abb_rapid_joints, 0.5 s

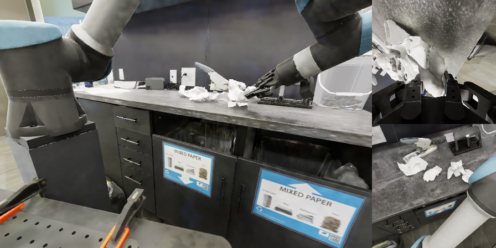R joints -249 -47 77 -70 -55 -9, 453 -405 88, 32 79 -53, -87 3 -49, 27. Camera -152 -470 150, 83 46 -32, 49 -87 2
MoveAbsJ [-248.9,-47.4,77.3,-70.4,-54.5,-8.7], vmax, fine, tool0;
g_MoveTo 27.4;

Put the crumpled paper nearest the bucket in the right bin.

MoveAbsJ [-256.7,-41.4,70.2,-59.4,-60.6,-34.1], vmax, fine, tool0;
g_MoveTo 0.0;
